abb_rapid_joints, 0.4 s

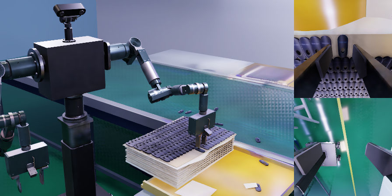R joints -70 73 101 -112 17 133 -4, 480 -425 140, 2 0 -100, -1 -100 0, 80. L joints -137 -93 110 -65 -14 110 -25, 665 345 141, 0 0 -100, 8 -100 0, 36. Torso joints 112. Base. Camera 1659 -801 919, -73 59 -34, 63 78 0
T_ROB_R: MoveAbsJ [-69.9,72.8,100.6,-111.5,16.7,132.7,-3.8], vmax, fine, tool0;
T_ROB_R: g_MoveTo 80.0;
T_ROB_L: MoveAbsJ [-136.7,-92.9,110.0,-64.9,-13.6,109.8,-25.4], vmax, fine, tool0;
T_ROB_L: g_MoveTo 35.9;
Set_torso [112.0];
Set_base [0.0,0.0,0.0];

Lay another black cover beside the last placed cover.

T_ROB_L: MoveAbsJ [-137.0,-92.9,110.0,-65.5,-13.6,110.5,-25.5], vmax, fine, tool0;
T_ROB_L: g_MoveTo 34.8;
